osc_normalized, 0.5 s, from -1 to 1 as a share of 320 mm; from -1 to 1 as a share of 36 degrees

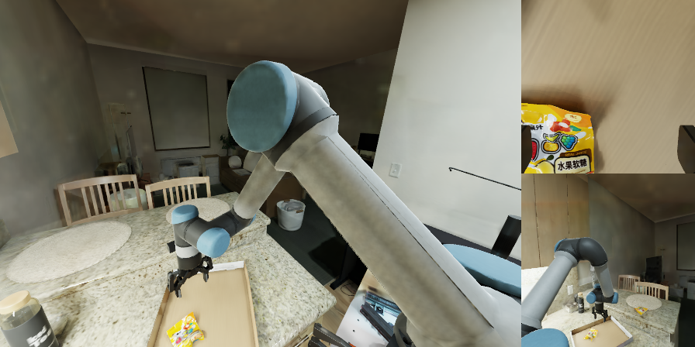R 547 323 126, 0 0 -100, 11 -99 0, 85. Camera 29 425 694, 77 -57 -29, -59 -81 3

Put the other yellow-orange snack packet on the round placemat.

[-0.092, 0.067, -0.085, -0.005, -0.001, 0.007, -1.00]
